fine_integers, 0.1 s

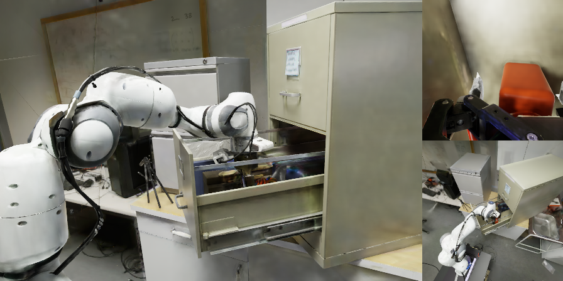R 543 -187 213, -10 -10 -99, 83 53 -14, 83. Camera -177 -528 627, 81 53 -25, 53 -84 -6
54317,-18711,21312,-14815,-27135,2191,8320

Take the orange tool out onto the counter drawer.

54547,-19131,21305,-14731,-27125,2294,8261
